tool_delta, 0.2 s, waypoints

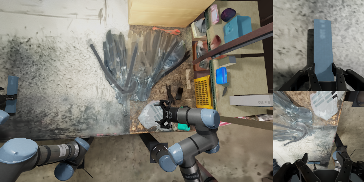R 223 774 -69, -50 87 0, 0 0 -100, 87. L -758 1149 39, -1 97 25, 100 1 -1, 50. Camera 1197, 15 99 7, 99 -15 0

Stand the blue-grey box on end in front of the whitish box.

R500500500500500500499 L583591483495500520460
